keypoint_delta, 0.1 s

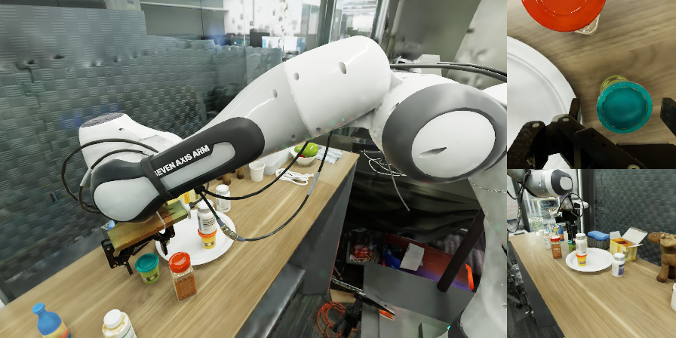R -244 476 404, 2 100 -1, -75 1 -66, 73. Camera 530, 0 49 87, 100 0 0

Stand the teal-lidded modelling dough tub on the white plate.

R501510497498501505491499500
